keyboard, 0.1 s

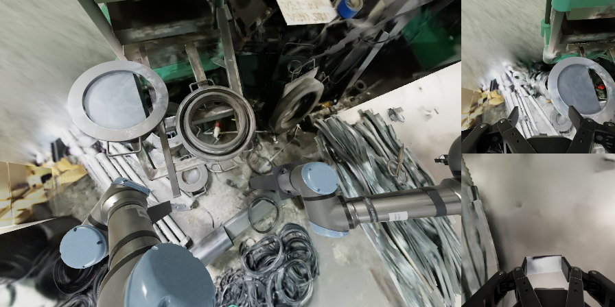R 1222 711 142, -6 98 17, 94 0 35, 62. L -507 354 173, -10 90 43, 97 -1 26, 88. Camera 759, 12 97 20, 99 -12 0

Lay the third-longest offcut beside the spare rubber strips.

R> f3 x40
